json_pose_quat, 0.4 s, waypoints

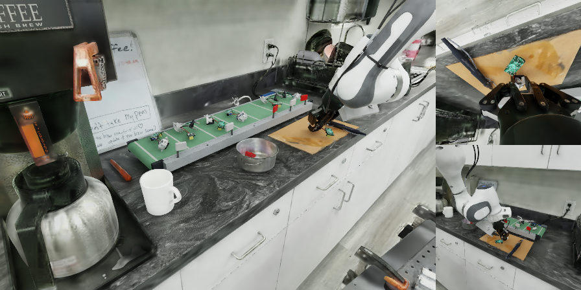R 570 -99 31, 42 -5 -91, 12 99 0, 33. Camera 46 625 425, 75 -45 -49, -52 -86 -1
{"arm": {"position": [0.570, -0.099, 0.031], "rotation": [0.217, 0.060, 0.974, -0.013], "gripper": 0.033}}

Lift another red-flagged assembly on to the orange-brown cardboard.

{"arm": {"position": [0.584, -0.100, 0.029], "rotation": [0.232, 0.055, 0.971, -0.013], "gripper": 0.000}}
